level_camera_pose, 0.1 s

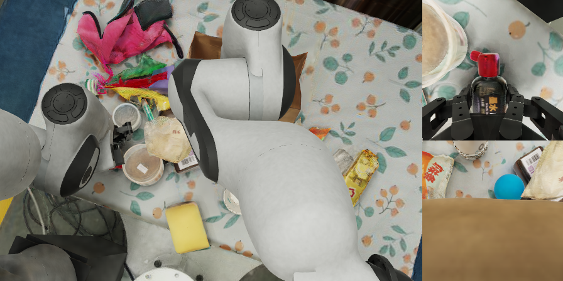R 55 1010 270, -2 99 -13, -98 0 18, 46. L -223 1102 202, 0 100 -1, -97 0 -24, 45. Camera 1125, 0 98 19, 100 0 0
R514753318498599487402500518046 L444775301500600499403500476045

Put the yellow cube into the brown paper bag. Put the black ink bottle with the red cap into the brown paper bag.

R514752318498599487402500518046 L444775300500600499403500476005
